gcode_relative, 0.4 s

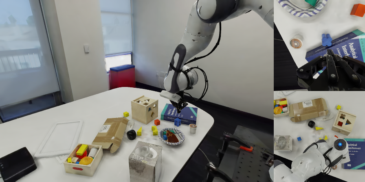R 515 -327 103, -4 -18 -98, 98 -20 0, 3. Camera 153 509 597, 61 -71 -36, -76 -64 -3

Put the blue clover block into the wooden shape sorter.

G91 G1 X2.6 Y5.1 Z-26.7 A0.3 B-0.2 C0.0 S47.0
